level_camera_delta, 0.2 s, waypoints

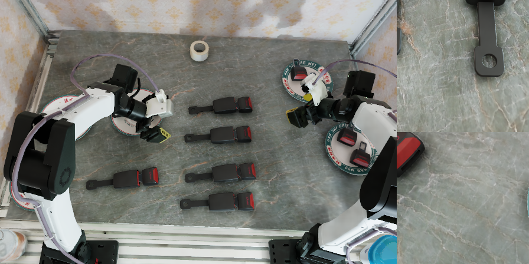R 326 751 416, -48 73 50, 75 3 66, 81. L -79 779 366, 73 68 -1, 6 -8 -100, 80. Camera 839, 2 92 40, 100 -2 0

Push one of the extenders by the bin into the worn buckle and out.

R558492524503543500499 L438466516509500486501
